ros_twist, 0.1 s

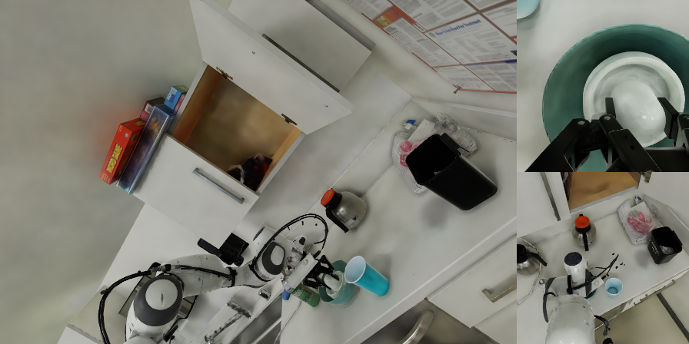R 561 156 72, -1 -2 -100, -60 80 0, 45. Camera 106 -657 632, 65 75 -9, 37 -43 -82

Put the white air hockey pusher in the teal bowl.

twist: {linear: {x: 0.001, y: 0.000, z: -0.051}, angular: {x: 0.00, y: 0.00, z: 0.00}}
gripper: {position: 0.005}
